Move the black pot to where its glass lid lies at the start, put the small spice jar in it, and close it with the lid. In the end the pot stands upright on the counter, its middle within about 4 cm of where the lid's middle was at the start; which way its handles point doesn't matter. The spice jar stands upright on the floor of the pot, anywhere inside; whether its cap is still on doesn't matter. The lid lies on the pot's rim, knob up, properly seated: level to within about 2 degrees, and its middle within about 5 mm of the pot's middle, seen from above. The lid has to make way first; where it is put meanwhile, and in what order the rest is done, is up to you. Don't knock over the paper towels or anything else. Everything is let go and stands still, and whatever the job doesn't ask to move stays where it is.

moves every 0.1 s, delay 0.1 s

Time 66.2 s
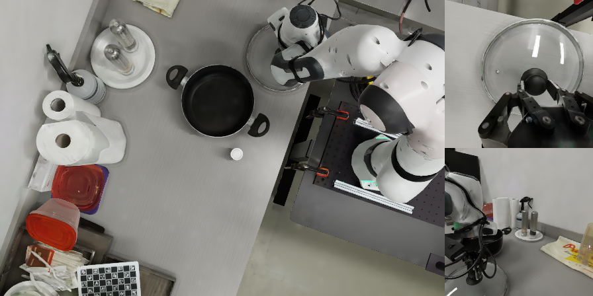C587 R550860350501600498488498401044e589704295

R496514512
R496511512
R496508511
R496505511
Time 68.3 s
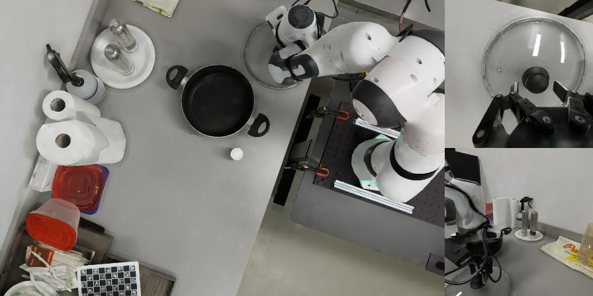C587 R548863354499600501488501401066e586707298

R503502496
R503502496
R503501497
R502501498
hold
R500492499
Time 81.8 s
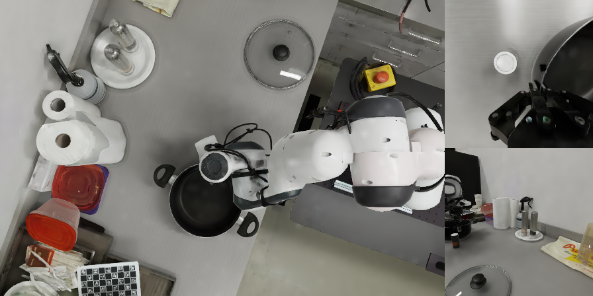C587 R496854254502600500468501405003e573705262

R492512498
R493511497
R493511497
R493511497
R493510497
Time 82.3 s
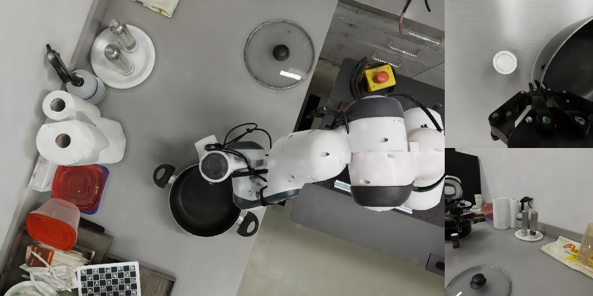C587 R496855255502600500468501405003e572706262

R494510497
R496508498
R498506498
R500503499
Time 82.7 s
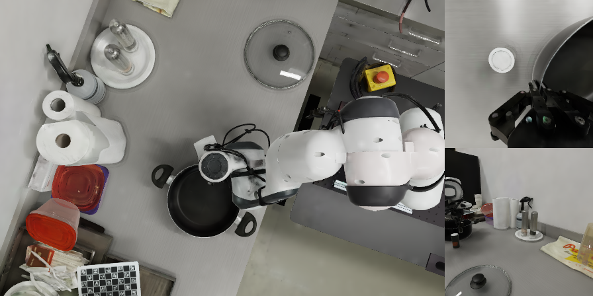C587 R494857254500600500468500405004e571707262

R501502499
R501502499
R501502499500500500538
R501502499500500500538
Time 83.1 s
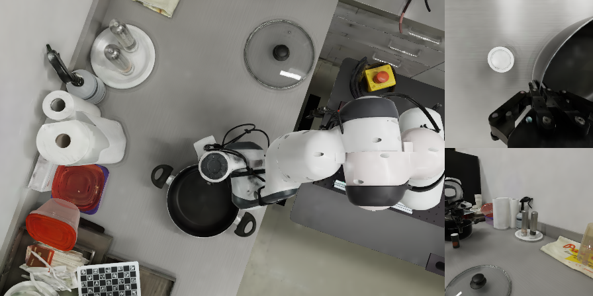C587 R494857254500600500468500405005e570707262

R501502499500500500536
R502500500500500500526
R502498501501500500517
R502496501501500500507
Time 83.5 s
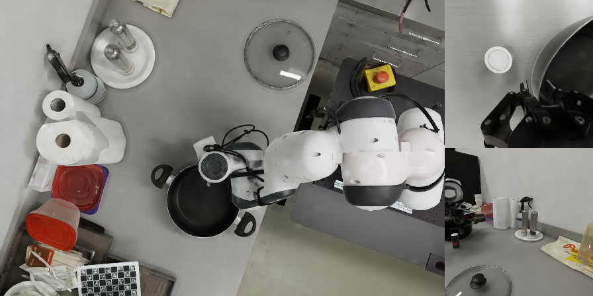C587 R493858254500600499468499405038e570708262

R502496501
R502496502
R502496502
R502496502
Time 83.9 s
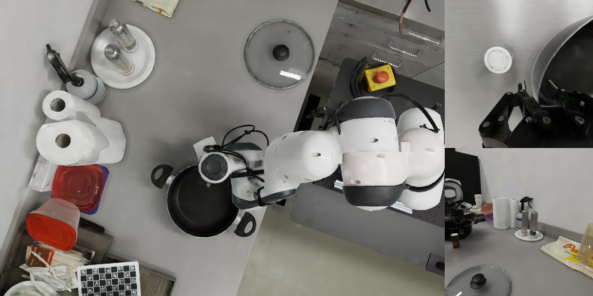C587 R493858253500600500468500405041e570708261

R502496502
R503497502
R503498501
R504496501
R504494500
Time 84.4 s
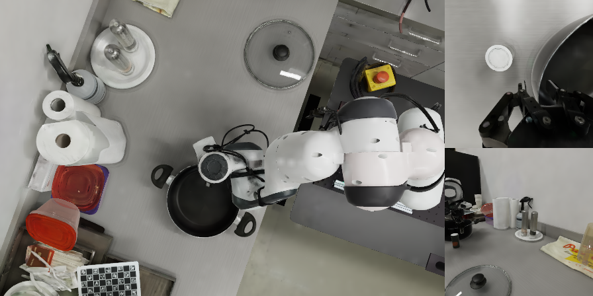C587 R493858254499600500468500405041e570707261

R504481500
R504468500
R508460502500494498500
R512456503499488498500
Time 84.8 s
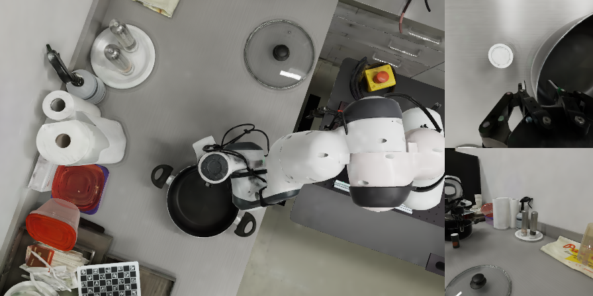C587 R492853254499600501468500405041e573705261

R521465505499480498540
R527476509499475498540
R531488511498472498539
R532496512498471498529
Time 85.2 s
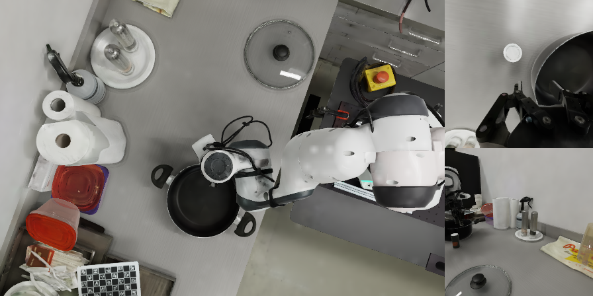C587 R496843256499600502486501401058e582699262

R530499511498470498520
R528499510498470499511
R525499509498472500500
R521500508498476501500
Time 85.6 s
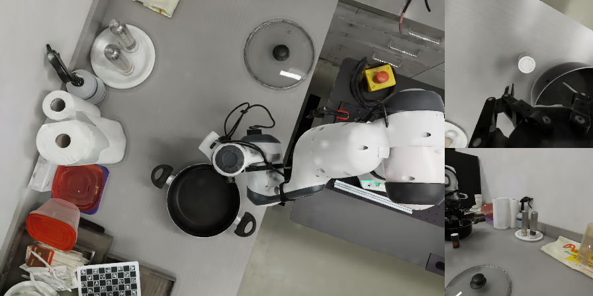C587 R505843260501600502515501401083e587697264

R517500506498480501500
R512500504498485502500
R507502502498488502500
R504505501498490502500
